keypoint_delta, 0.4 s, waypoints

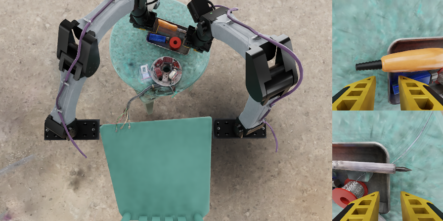R 119 830 322, -18 98 5, 92 19 -33, 26. L -53 832 395, 20 98 -2, 93 -20 -32, 29. Camera 854, 2 100 7, 100 -2 0

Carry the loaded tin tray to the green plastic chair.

R499507498503501500495500503 L501505499497500503506498501
